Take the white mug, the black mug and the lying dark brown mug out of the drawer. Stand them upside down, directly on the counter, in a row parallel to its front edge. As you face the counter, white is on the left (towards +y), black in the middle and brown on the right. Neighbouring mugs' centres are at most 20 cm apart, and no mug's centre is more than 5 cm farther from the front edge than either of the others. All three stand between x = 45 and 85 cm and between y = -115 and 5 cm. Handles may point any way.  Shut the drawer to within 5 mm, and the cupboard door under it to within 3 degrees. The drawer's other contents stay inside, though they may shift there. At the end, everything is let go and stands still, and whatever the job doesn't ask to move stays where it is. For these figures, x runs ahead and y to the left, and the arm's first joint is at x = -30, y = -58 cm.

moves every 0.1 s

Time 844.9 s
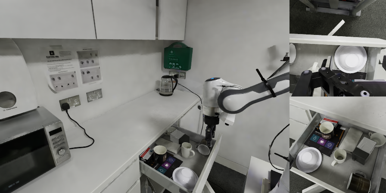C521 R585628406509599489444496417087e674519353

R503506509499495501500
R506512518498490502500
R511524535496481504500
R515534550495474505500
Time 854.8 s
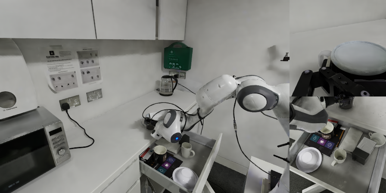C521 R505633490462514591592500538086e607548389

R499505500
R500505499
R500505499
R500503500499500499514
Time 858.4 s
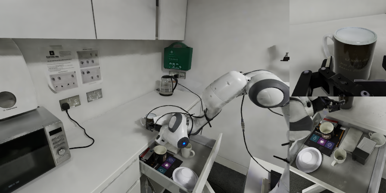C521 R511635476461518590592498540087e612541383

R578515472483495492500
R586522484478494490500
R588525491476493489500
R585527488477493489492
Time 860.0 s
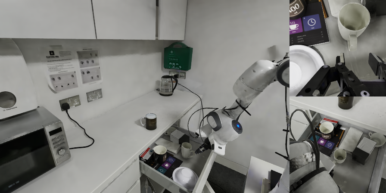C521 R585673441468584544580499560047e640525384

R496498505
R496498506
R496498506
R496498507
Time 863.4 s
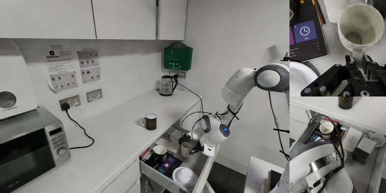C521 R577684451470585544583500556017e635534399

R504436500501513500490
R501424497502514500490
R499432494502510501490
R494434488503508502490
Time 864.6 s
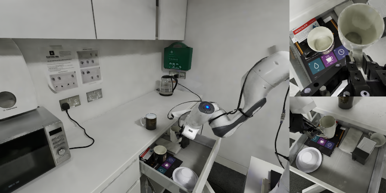C521 R551644440481585550594500535017e646521372

R430445475502502500490
R426452476
R422459476501502500490
R416473475
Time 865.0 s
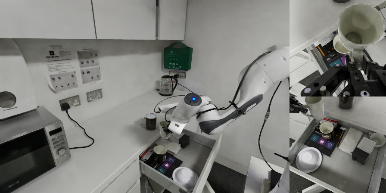C521 R529627431482584551594500534017e642522370

R411483475
R407491475
R405494475
R404495475
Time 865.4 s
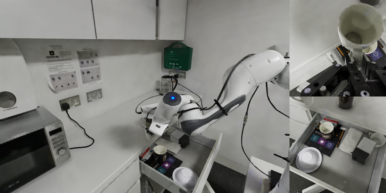C521 R505624422482584551594498535017e627529374

R403495474500503502490
R403494474500503502490
R402493474501504502490
R411499479501504502490
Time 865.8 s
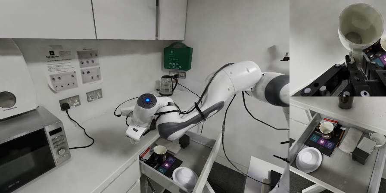C521 R481623413483585550594499534017e610541376

R418504485501503502490
R440514495
R458519504
R474517508503501501490
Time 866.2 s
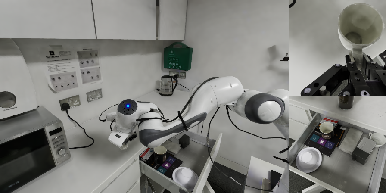C521 R466629409483586548594500533017e597556376

R484511508504501501490
R489504505504500501490
R491501503504500501490
R492500501504500502490
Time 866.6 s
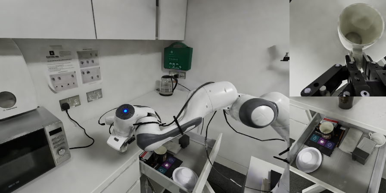C521 R465634411484586548595499532017e594561376

R492501501504500502490
R492499501504500502490
R492496501504500502490
R492494500504500503490
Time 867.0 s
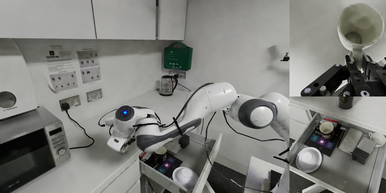C521 R465636411485586548595499533017e594561377

R492494500504500503490
R492494500504500503490
R492494500504500503490
R492495500503501503490
R494496500502501502490
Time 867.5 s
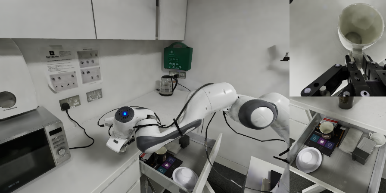C521 R464635410483585550594499533017e593562376

R496497501
R498499502
R499500502
R500500502
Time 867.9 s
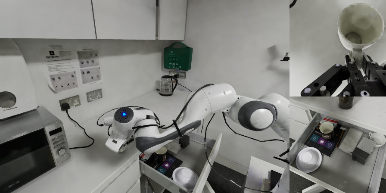C521 R463634411483584551595500532017e593562375

hold
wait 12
R501504500
R500508500
R500508500
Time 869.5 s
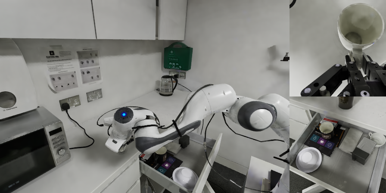C521 R463635411483584551595500532017e593563375

R500507500
R499504500500500501523
R499501500500500501523
R499501500500500501523
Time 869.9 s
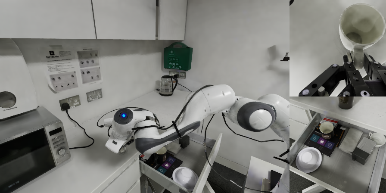C521 R463636411483584551595499532028e592563375

R499501500500500501516
R500502500500500501507
R500502499
R500503499
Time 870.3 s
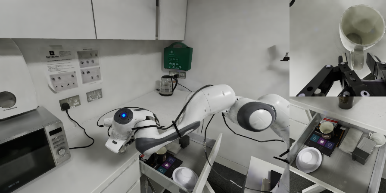C521 R462636411483584551595500532040e592563375

R500503499
R501503499
R501502500
hold
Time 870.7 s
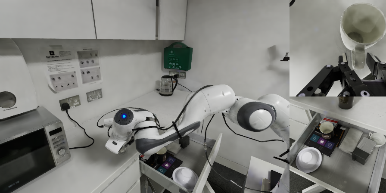C521 R462636411482584551595500532040e592563375

hold
R501498502508500503500
R501497502517500505500
R502496501526500508500
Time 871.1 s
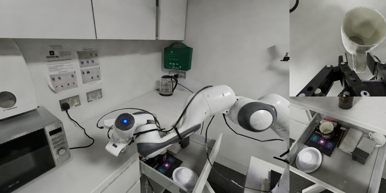C521 R461636412479578559595501532040e592563374

R504494497531500510500
R505492496533500511500
R506490498533500511500
R506489501533501511500
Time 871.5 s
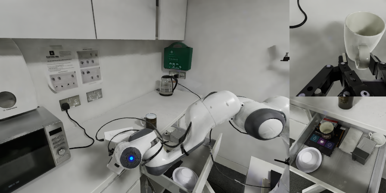C521 R461637411471552581594500534040e592563365

R507488504532501511500
R505489504532502511500
R503492503532502511500
R501494501529502511500
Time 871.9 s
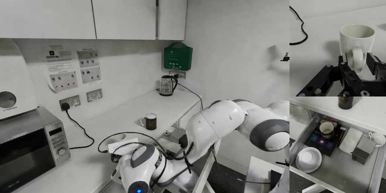C521 R463635412467521592594499534040e590566358

R499495499527502510500
R497494499523501509500
R495492498519501508500
R494491498513501506460
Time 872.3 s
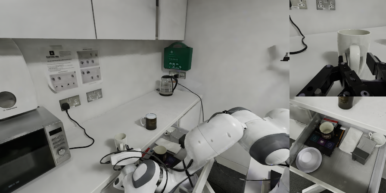C521 R464636413466500594594498534039e588572353

R494491498508502504460
R494490497505502503462
R495490497504502503471
R495491497504502503481
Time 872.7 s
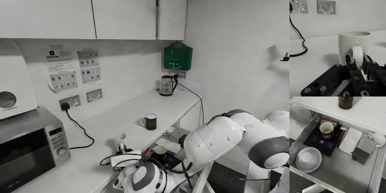C521 R463636413466497594594499534017e587574352

R496492497504502502483
R496492497503501502483
R497493497502501501483
R498495499
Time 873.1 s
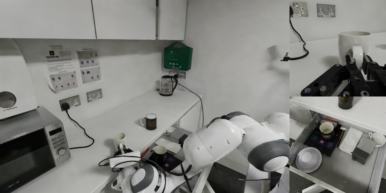C521 R462634412467494594594500533017e586576352

R500497500
hold
hold
hold
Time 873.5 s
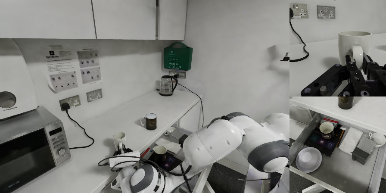C521 R462633412468493594595500533017e586577351

hold
hold
hold
R501490500498500504490
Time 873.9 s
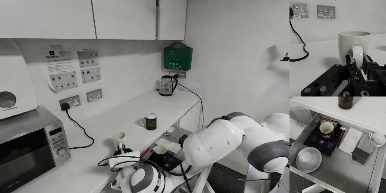C521 R462633412467493594595499533017e586577351

R501479500497499508490
R501470501491498524490
R501465502486497538490
R501472503480496553490e507481498
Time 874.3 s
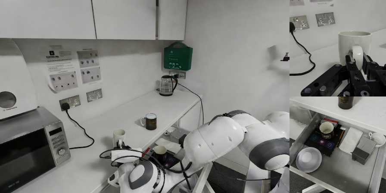C521 R461627412468492594591524533017e587574352

R502483505477495563490e505486499
R502493506475494569490
R500500504474493571490
R499502504472492572490
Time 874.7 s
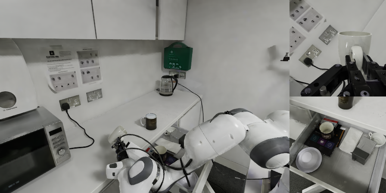C521 R461623413469491595553582524017e588573352

R497503504472492572490
R496506505469493572490
R495508506467493571490
R495510507464493570490
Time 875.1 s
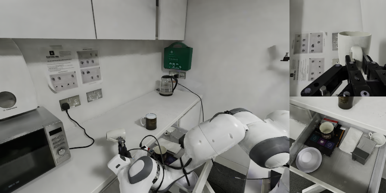C521 R460624414468494595482598500017e588573352

R495510507462492569490
R496510506461492569490
R498510505461492566490
R501508503471493548490
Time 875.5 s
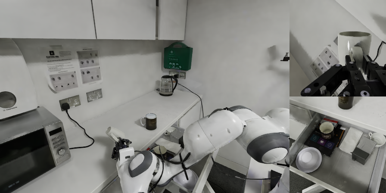C521 R457627417463502593426560470017e588571355

R502511501473493545490
R502514499472493547490
R502521498476495540490
R503526498481496530490
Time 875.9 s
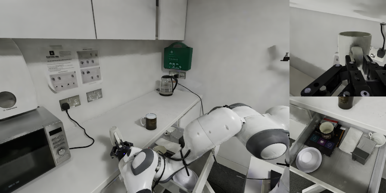C521 R457630417458504591411519458017e588569356

R503524497488497518490
R502522497492497510490
R500520498495497505490
R499519498497497502490
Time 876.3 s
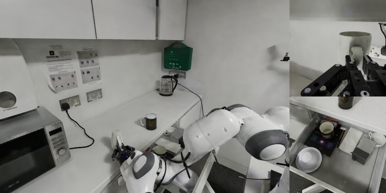C521 R458637417457506590410502457017e588571357

R498517499497497501490
R498517499498497501490
R497512499498497501490
R497509499498497501490
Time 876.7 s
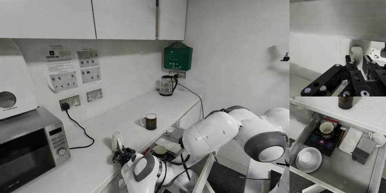C521 R459640417457506590410502457017e587572356

R496505499498498501490
R496503499498498501490
R496503499498498501490
R496503499498498501490
R497503500498498501490
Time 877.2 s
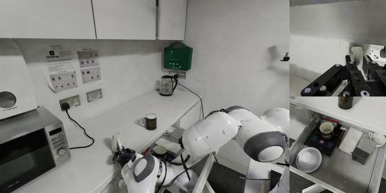C521 R458641417456506590410502456017e587572357

R497502500
R498501500
hold
hold
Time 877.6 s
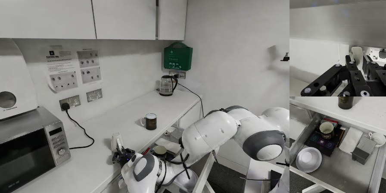C521 R458641417455507589411501455017e587572358

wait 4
R501502501
R501504501
R501504501
R501504501
R500503501500500500528
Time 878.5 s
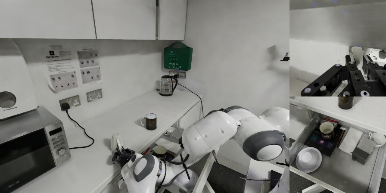C521 R458642417455507589411501455017e587573358

R500503501500500500528
R500502501500500500528
R501503501500500500520
R501503501500500500512
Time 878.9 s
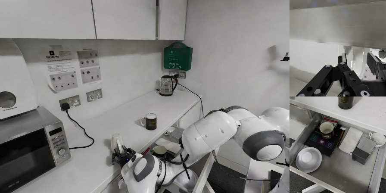C521 R458642417455507589411500455043e587573358

R501503501
R501503501
R501502500
hold
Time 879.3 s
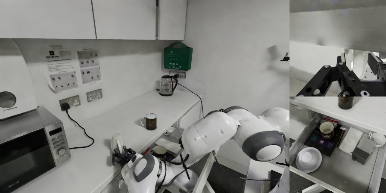C521 R458642417455507589411500455045e587573358

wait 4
R505496489
R511493478
R524489465498502500500
R537484457497504500500
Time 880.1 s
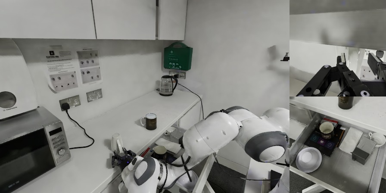C521 R458643413454507588411500454045e587572356

R561486475488511500500
R580490496480518499500
R594493517474522499500
R600494528471524499500
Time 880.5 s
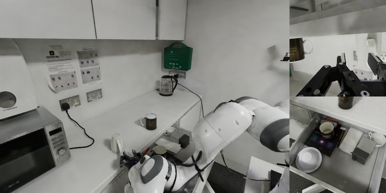C521 R475641410468522592405492469045e594559355

R602499532468525499500
R600504530466525499500
R595515530464527500500
R589523530462528500500
